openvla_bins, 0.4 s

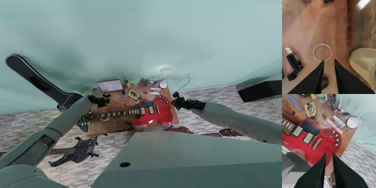R 286 75 711, -35 -4 94, 77 -58 26, 18. L -382 118 884, 33 36 87, 7 91 -40, 27. Base. Head 0 66. Camera 919, 1 -39 -92

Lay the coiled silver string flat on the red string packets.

128 128 128 128 128 128 51 135 139 149 127 129 128 80 128 128 128 128 128
